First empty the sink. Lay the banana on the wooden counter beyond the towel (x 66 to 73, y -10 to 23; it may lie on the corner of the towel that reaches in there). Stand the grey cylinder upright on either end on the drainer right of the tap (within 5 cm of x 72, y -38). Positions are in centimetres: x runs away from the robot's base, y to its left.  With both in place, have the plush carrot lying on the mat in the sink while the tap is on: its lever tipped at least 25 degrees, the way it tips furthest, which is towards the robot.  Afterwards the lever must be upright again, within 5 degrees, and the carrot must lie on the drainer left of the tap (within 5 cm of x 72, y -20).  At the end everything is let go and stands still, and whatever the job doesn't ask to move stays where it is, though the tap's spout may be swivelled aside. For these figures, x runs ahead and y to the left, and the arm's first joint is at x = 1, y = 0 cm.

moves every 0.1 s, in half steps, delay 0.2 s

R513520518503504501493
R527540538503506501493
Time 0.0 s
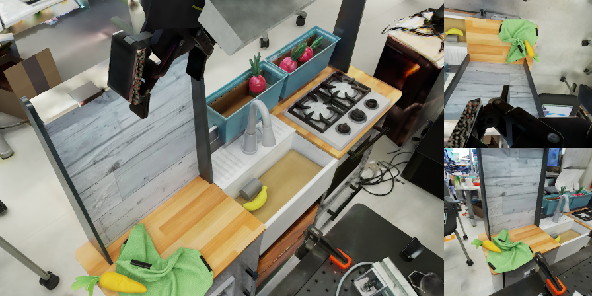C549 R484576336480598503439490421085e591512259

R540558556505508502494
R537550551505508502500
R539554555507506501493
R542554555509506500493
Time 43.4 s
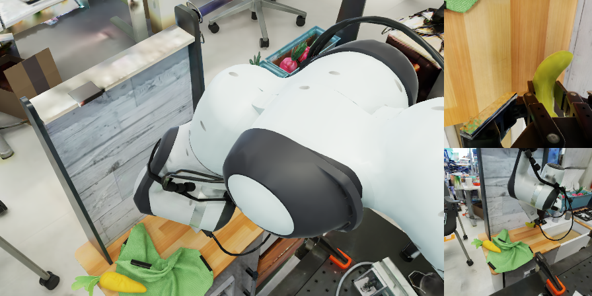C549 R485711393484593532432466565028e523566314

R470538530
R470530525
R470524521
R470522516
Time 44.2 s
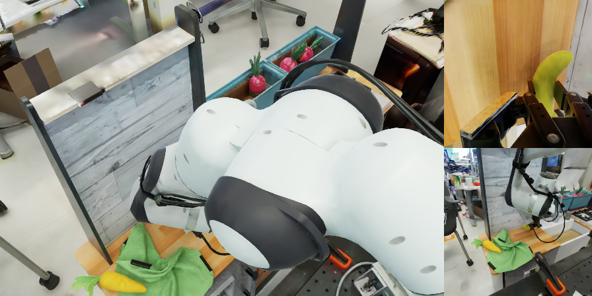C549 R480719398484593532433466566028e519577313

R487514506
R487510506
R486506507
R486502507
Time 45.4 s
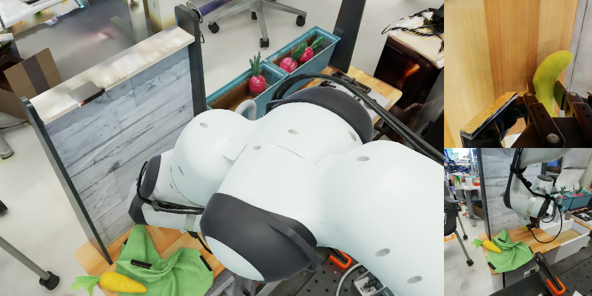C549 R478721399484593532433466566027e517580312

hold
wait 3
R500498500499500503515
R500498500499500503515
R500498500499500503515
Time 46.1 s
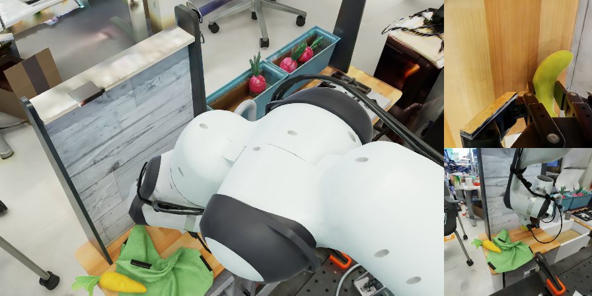C549 R478722399484593532433466566027e517581312

R500498500499500503509
hold
R499496498
R499494498
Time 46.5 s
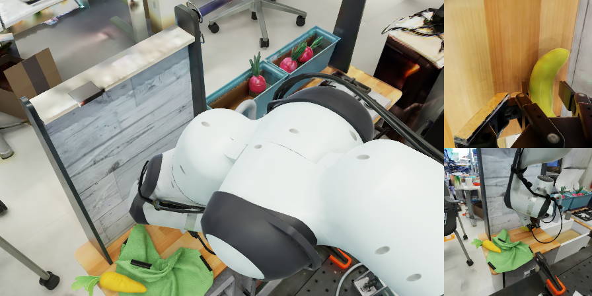C549 R478722399484594531434466567042e518581313

R500494500
R502494499
R502494499
R504498498
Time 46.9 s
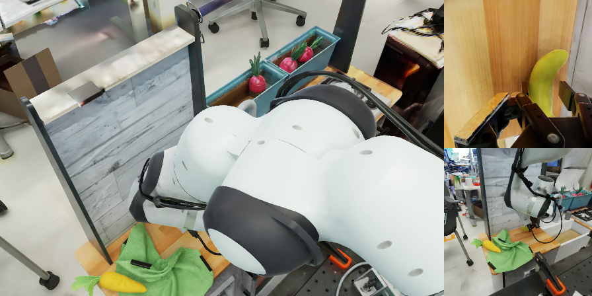C549 R478722399483594531434466567042e518580314

R513454481
R520410464
R505390431496512502500
R486386400493522508500
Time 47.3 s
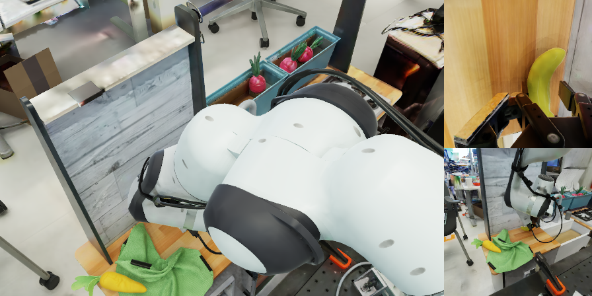C549 R478720399483593532434465566042e518578313

R468414385491530509500
R462448383491536509500
R465476393491538509500
R481494427494530505500
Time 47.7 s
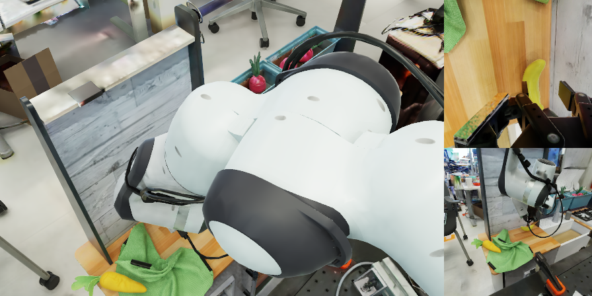C549 R475707391481593532439463570042e519566307

R480496439494532507505
R476492445495536509505
R465488439494540512500
R470488450497530508500
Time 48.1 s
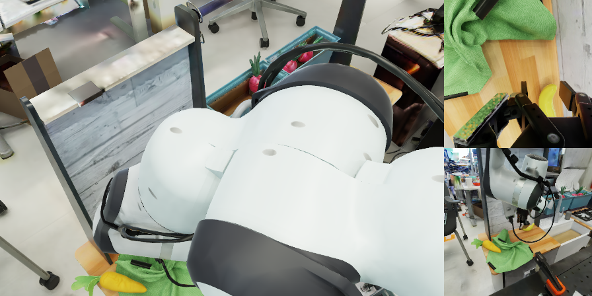C549 R468704375481593530452464580046e514561296

R464486442495530509500
R460488439496534511500
R454486431493538512500
R464490446494530510500
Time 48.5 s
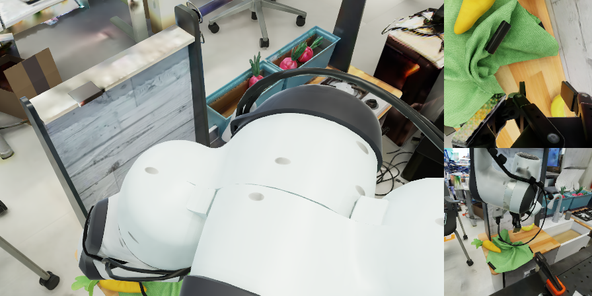C549 R463704367481593531463464586048e512561289

R461492441494532510500
R460492439494534510500
R453494434493538512500
R461496450495530509500
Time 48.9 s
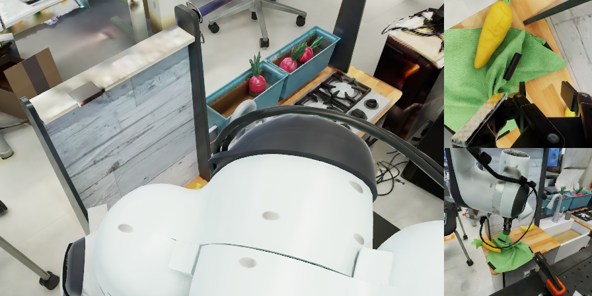C549 R456702356480593532479465591048e509561278

R456502450495530509506
R457506456495532509506
R454506460495532509500
R454506464495530509500
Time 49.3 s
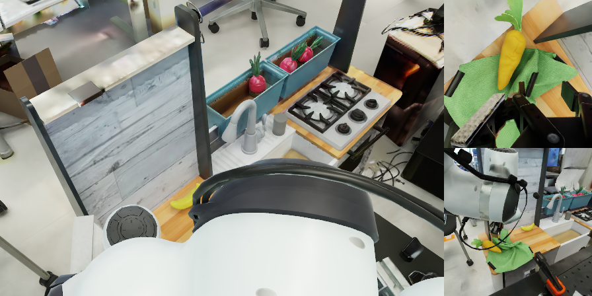C549 R450700346479593531494467594051e508561268

R453510476497526508500
R454512486497524508500
R456514496499522507500
R459514502498520505500
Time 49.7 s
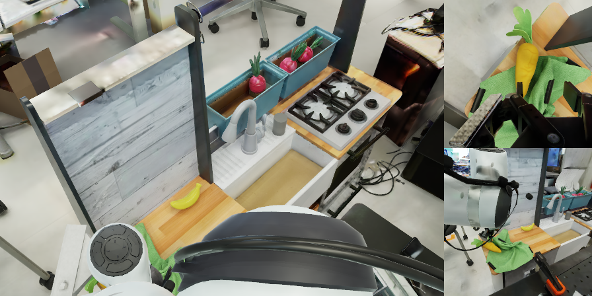C549 R446701339479593531507470595054e508563260

R460514504500516504500
R461512503500516504500
R461512501500514504500
R462510498500514504500
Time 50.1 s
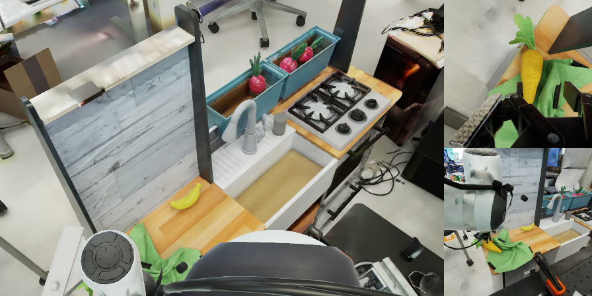C549 R443703337479593531516472595054e507566258

R465508501501510502500
R470504503501508502500
R476502505
R478502504
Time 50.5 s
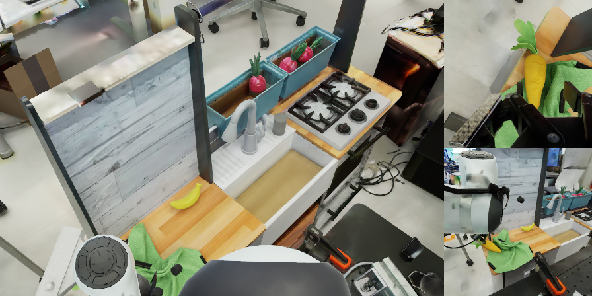C549 R441704337479593531521473594054e506568256

R478500506
R478500504
R480500505
R486502502
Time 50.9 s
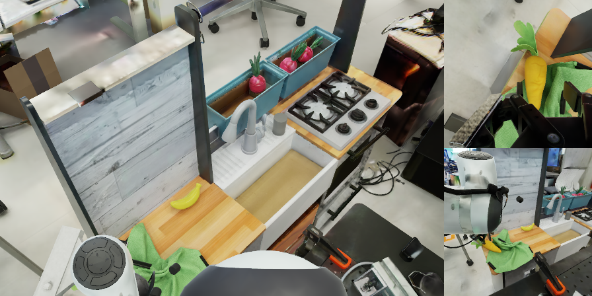C549 R440704337479593532522473594054e506569256

R494504501
hold
hold
hold
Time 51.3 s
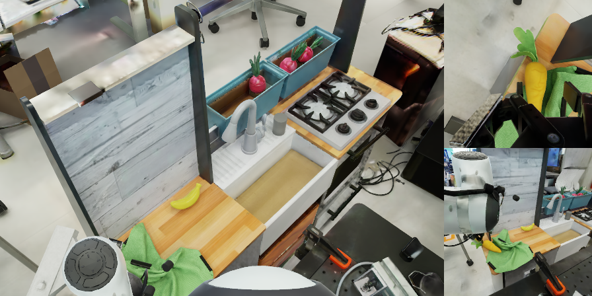C549 R438704337480592533523472593054e506571254

R501496502
R500496500
hold
hold
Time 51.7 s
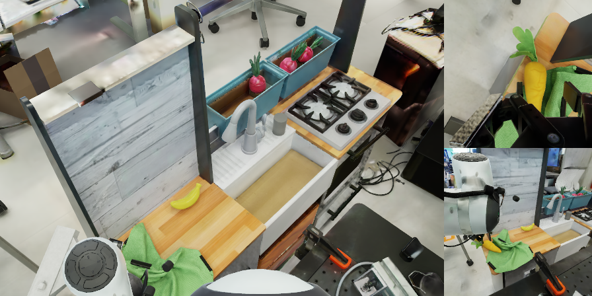C549 R438704337480592533524472593054e506572254

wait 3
R495522504500498500500
R490544511500496500500
R483568519500494500500
R480584527500492500500
R479590534502492499500
R478588537504494500500
R481568529504494500500
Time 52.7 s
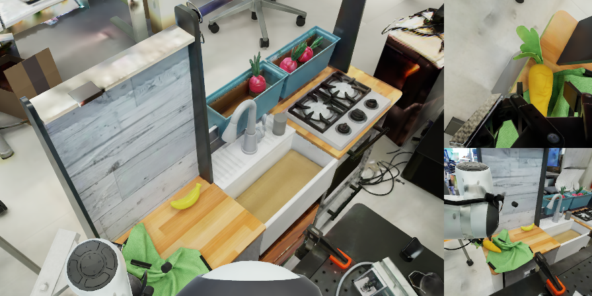C549 R437711338480593531523474594054e504576258

R483550519505494502500
R487532510504496503500
R489520505
R492512506
